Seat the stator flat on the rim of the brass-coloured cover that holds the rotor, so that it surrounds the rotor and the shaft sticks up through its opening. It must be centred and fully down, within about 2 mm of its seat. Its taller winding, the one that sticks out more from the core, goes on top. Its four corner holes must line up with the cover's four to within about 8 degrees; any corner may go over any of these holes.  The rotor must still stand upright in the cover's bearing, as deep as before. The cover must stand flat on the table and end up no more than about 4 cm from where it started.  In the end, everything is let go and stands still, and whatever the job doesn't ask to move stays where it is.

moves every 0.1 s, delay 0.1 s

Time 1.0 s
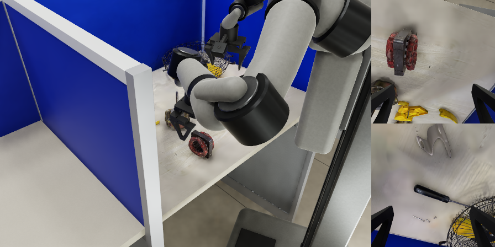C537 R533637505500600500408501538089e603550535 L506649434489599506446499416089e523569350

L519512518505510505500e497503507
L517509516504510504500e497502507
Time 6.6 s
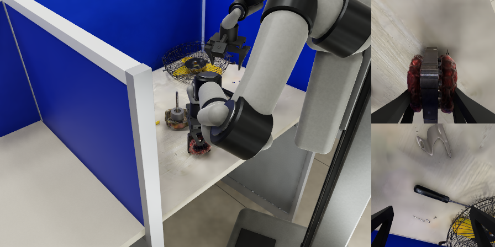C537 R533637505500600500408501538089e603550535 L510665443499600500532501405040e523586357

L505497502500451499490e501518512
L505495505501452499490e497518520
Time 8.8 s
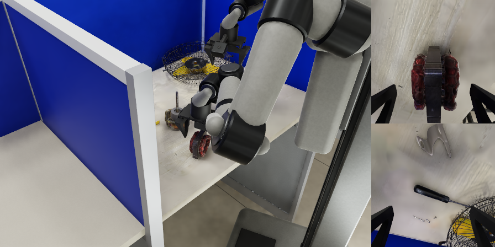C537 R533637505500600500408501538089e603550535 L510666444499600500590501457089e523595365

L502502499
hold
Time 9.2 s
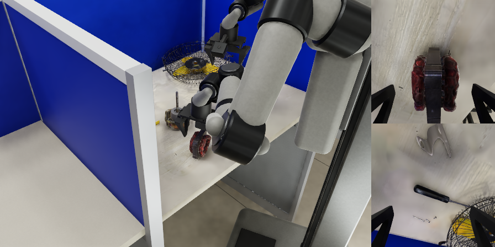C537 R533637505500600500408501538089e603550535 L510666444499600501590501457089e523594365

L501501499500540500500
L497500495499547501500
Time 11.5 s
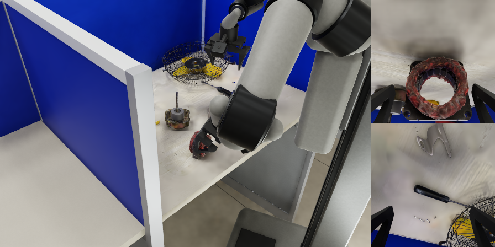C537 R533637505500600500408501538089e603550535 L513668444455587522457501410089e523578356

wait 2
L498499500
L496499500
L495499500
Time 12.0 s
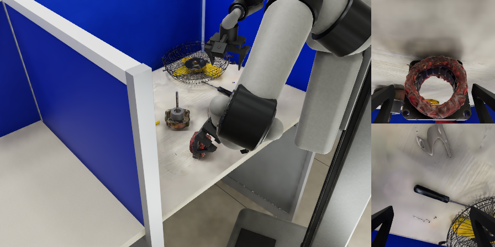C537 R533637505500600500408501538089e603550535 L512668444455586522456501410089e523577356

L496500500
hold
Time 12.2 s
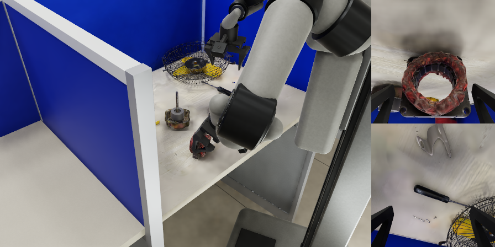C537 R533637505500600500408501538089e603550535 L511667445454586523456500410089e523577356

hold
hold
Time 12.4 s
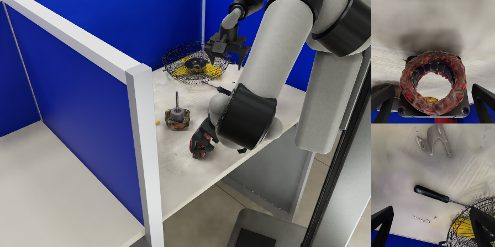C537 R533637505500600500408501538089e603550535 L511667444454586523456500410089e523577356

hold
L501501500500500499460
L501500500500500499460
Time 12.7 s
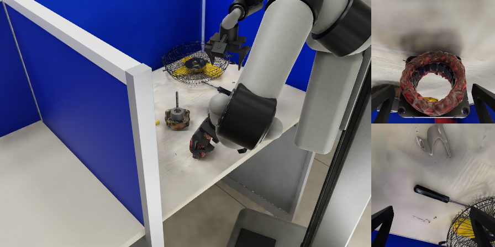C537 R533637505500600500408501538089e603550535 L511668444454586523456501410076e523577356

L500500499500500500460
L501500499500500500460
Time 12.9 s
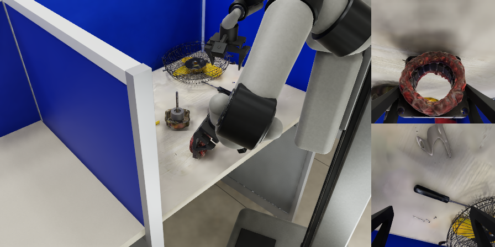C537 R533637505500600500408501538089e603550535 L511668444454586523456501410070e523577356

L501500499500500500460
L500500500500500500460
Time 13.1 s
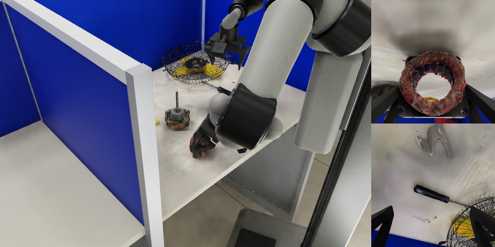C537 R533637505500600500408501538089e603550535 L511668444454586523456501410070e523577356

L500493500499498499490
L500486500499496497490
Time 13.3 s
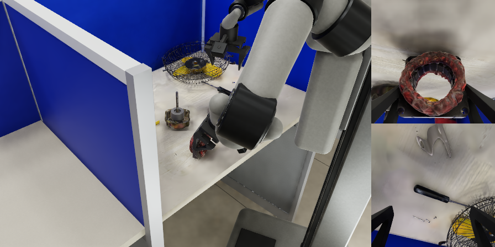C537 R533637505500600500408501538089e603550535 L511668444455587522457501410070e523576355

L499483501497491494490
L494480506497487493490
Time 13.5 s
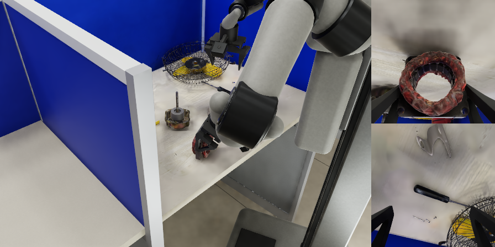C537 R533637505500600500408501538089e603550535 L512666442460590516463500407070e523575355

L493479509498485491490
L496480511499484490490e490494510
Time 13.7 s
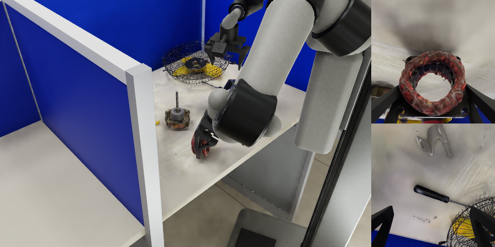C537 R533637505500600500408501538089e603550535 L511663442465593509473499404070e522575356

L495482511499484490490e490493511
L493482510499485491490
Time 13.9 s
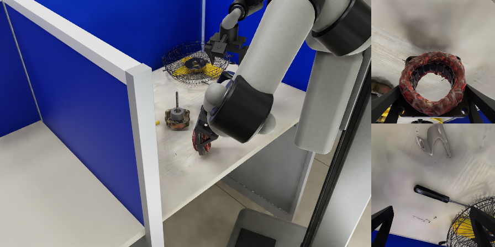C537 R533637505500600500408501538089e603550535 L512661443473596504484499401070e520574358

L492484509500485491490
L494485509501485490490
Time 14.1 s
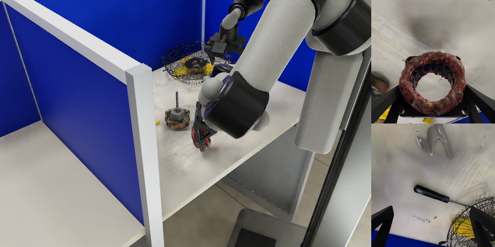C537 R533637505500600500408501538089e603550535 L510659444480598500496499400070e519574359

L496485510501485490490
L496486510501484490490
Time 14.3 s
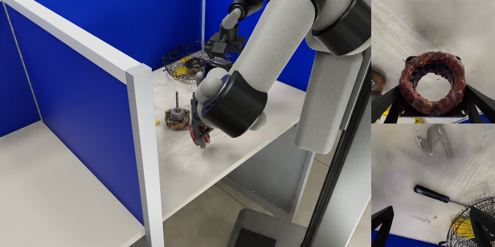C537 R533637505500600500408501538089e603550535 L509657445486599499504499400070e519574359

L498488510502484489490e494495507
L497489510503485488490e494493506
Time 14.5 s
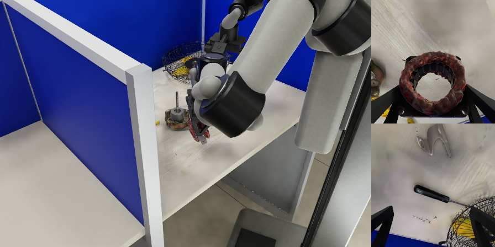C537 R533637505500600500408501538089e603550535 L509655446495600498516499401070e518574360

L493487511504485490490
L491485514505484491490
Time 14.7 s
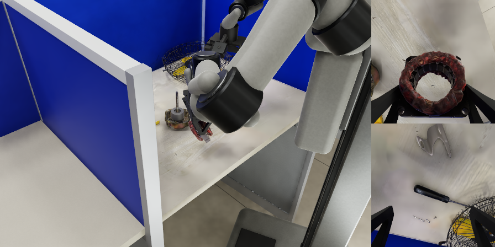C537 R533637505500600500408501538089e603550535 L509653447506600499529498404070e517573361

L494488513506485490490
L497491512506485490490
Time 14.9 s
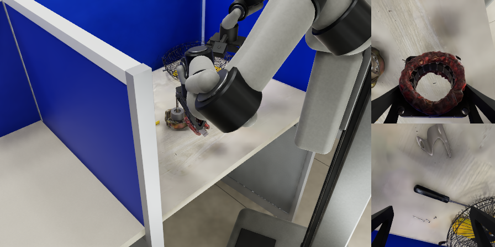C537 R533637505500600500408501538089e603550535 L507651449513599504539499408070e517573361

L496491511506484490490
L495490511507484490490
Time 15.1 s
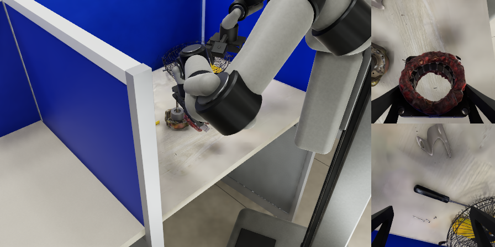C537 R533637505500600500408501538089e603550535 L507650450518598508547499412070e517574360

L494491512508484491490e500498498
L494492511508484491490e500498498
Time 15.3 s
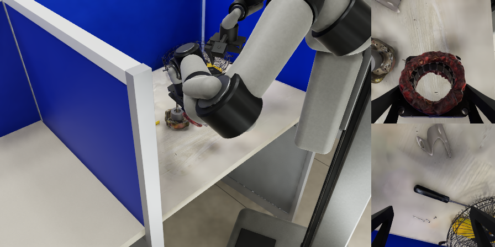C537 R533637505500600500408501538089e603550535 L506648453524596516557499418070e517575360

L493490511508485492490
L491489512509485493490
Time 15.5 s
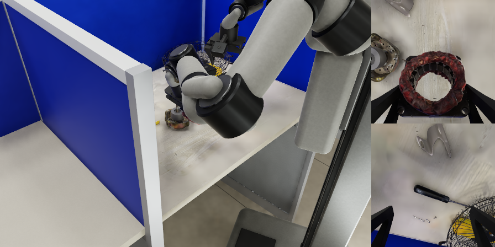C537 R533637505500600500408501538089e603550535 L505647455529592526568499426070e517575359

L494491512509484492490
L496491512509484492490
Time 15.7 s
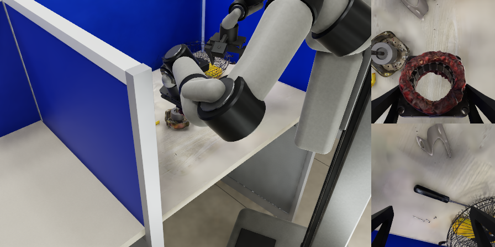C537 R533637505500600500408501538089e603550535 L503646456530590532574499433070e518575358

L496490513510485493490
L496489513511486494490
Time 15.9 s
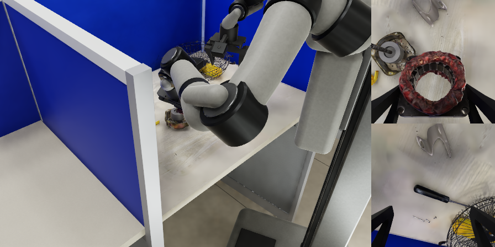C537 R533637505500600500408501538089e603550535 L502645458531586541581499442070e519577357

L496490513512485494490e504500494
L495490513512485495490e504499494
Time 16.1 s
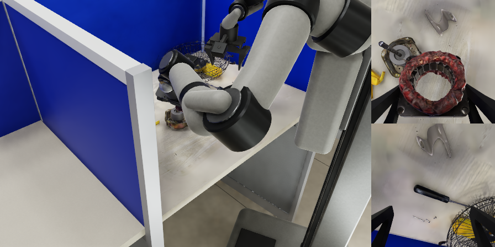C537 R533637505500600500408501538089e603550535 L501643460529581551587499451070e520578355

L494489513512486496490
L494488513512486496490
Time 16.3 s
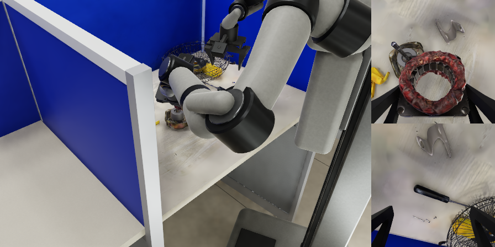C537 R533637505500600500408501538089e603550535 L499642462524575562593499464070e521578354

L499490511509492498490
L500490511509493499490
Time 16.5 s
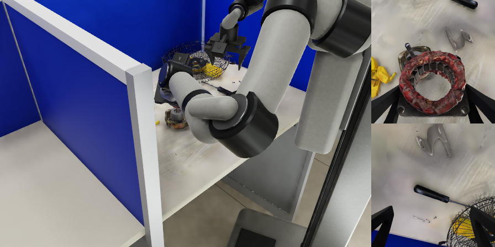C537 R533637505500600500408501538089e603550535 L498642463521571567596499471070e522579353

L497488513510491499490
L497487512509492499490e501498499
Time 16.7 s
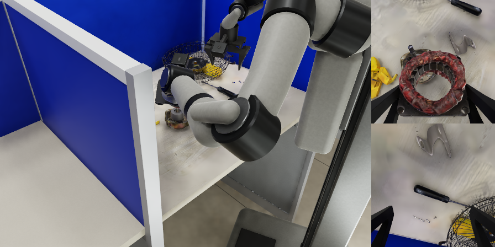C537 R533637505500600500408501538089e603550535 L498641464518568571597499477070e523579352

L498487512509493499490e500497499
L495487511509492500490
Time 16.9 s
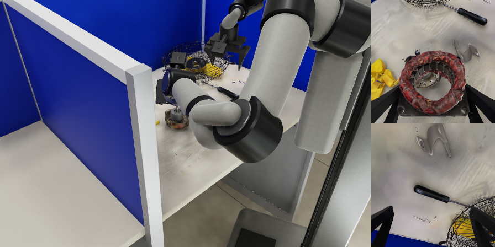C537 R533637505500600500408501538089e603550535 L497640466513563576599498484070e524580352

L495488511509492501490
L498490509508494500490
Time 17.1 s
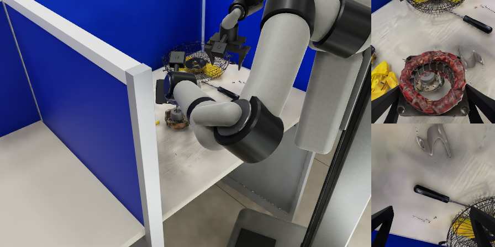C537 R533637505500600500408501538089e603550535 L495640466508560580600499491070e524580351

L495483517509493500490
L489476523511491501490e496506508
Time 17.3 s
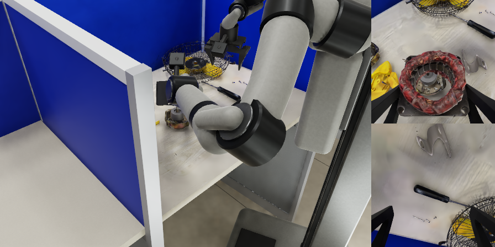C537 R533637505500600500408501538089e603550535 L495639467504557582600499496070e524582351

L493478521509495501490e495502507
L498485512505500501490
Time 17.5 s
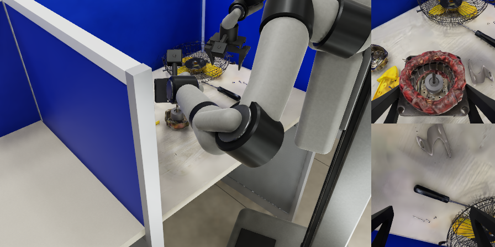C537 R533637505500600500408501538089e603550535 L493636471499553585600499501070e524582352

L499490507
L501490507
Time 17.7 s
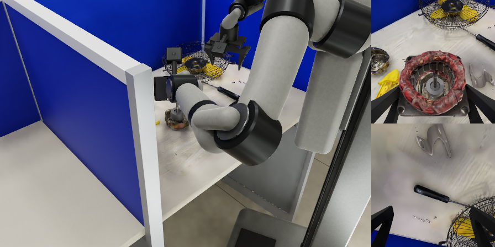C537 R533637505500600500408501538089e603550535 L493636471499553585600499502070e524582352

L502489507503501501490
L502489507503501501490
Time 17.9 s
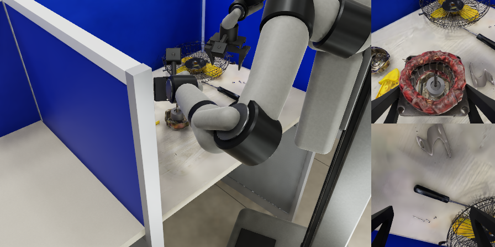C537 R533637505500600500408501538089e603550535 L492636471499553585600499502070e524582352

L502490507
L501494504
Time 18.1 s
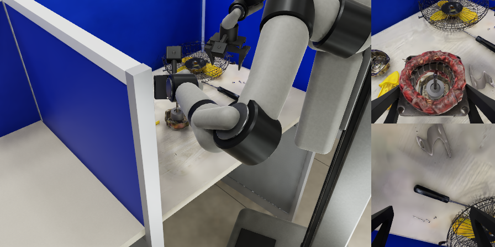C537 R533637505500600500408501538089e603550535 L493635472499552586600499501070e524582353

L500497502
hold
